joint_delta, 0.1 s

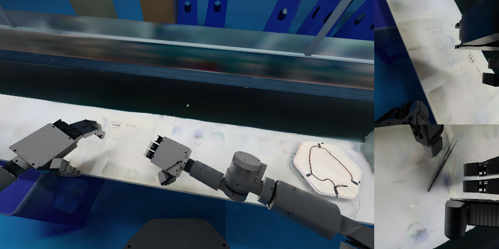R joints -69 96 -153 65 146 2 32, 450 31 49, 8 -2 -100, -87 -49 -6, 52, tips -59 -60 140, -72 -120 139, -48 -138 137, -5 -90 65. L joints -95 -35 -54 109 -121 8 -92, 458 319 128, -3 4 -100, 100 -8 -4, 124, tips -62 49 146, -91 185 128, -72 217 121, -11 105 32. Camera 244 -41 623, 56 -1 -83, -1 -100 1

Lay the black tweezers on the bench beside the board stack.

R485513530464478458495502t500500500i500500500m500500500r500500500 L500500500500500500500499t500500500i500499500m500500500r500500500
